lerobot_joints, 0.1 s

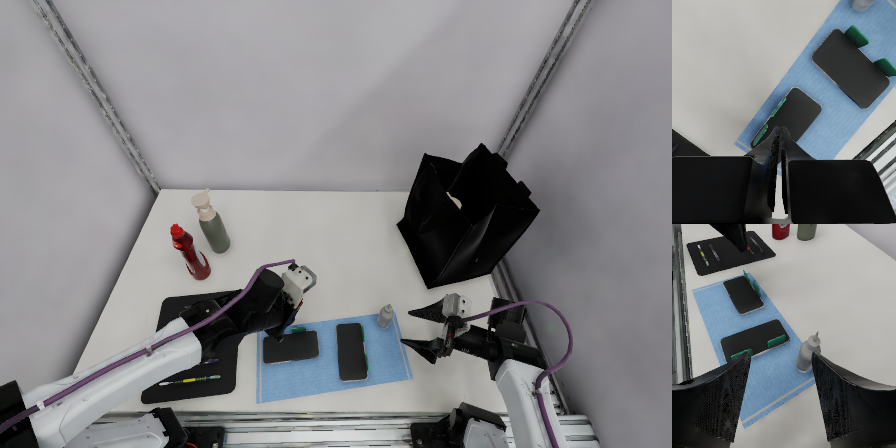R joints -19 52 27 -34 -81 -61, 202 -202 158, 39 91 -13, 92 -39 3, 64. L joints -46 74 52 -26 0 -1, 232 64 137, 47 -49 -74, -70 -71 2, 0. Camera -49 -19 842, 62 -3 -79, -2 -100 2
{"right_j1.pos": -18.7, "right_j2.pos": 52.3, "right_j3.pos": 26.7, "right_j4.pos": -33.6, "right_j5.pos": -81.3, "right_j6.pos": -60.7, "right_grip.pos": 74, "left_j1.pos": -46.2, "left_j2.pos": 74.3, "left_j3.pos": 52.5, "left_j4.pos": -26.2, "left_j5.pos": -0.3, "left_j6.pos": -1.4, "left_grip.pos": 0}

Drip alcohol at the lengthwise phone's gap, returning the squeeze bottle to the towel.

{"right_j1.pos": -23.0, "right_j2.pos": 55.7, "right_j3.pos": 26.4, "right_j4.pos": -20.8, "right_j5.pos": -83.6, "right_j6.pos": -53.4, "right_grip.pos": 74, "left_j1.pos": -45.7, "left_j2.pos": 72.7, "left_j3.pos": 53.3, "left_j4.pos": -26.6, "left_j5.pos": -0.3, "left_j6.pos": -0.3, "left_grip.pos": 0}
